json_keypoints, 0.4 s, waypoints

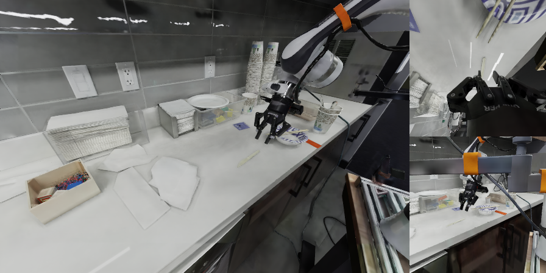R 471 -45 69, 15 48 -86, -96 29 0, 40. Camera 388 502 402, 46 -71 -54, -84 -55 1
{"arm": {"points": [453.2, -102.3, 172.5, 499.5, -53.4, 68.7, 442.0, -36.0, 68.7]}}

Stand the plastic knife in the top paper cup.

{"arm": {"points": [460.4, -89.2, 114.1, 506.7, -40.3, 10.5, 449.7, -23.0, 10.2]}}
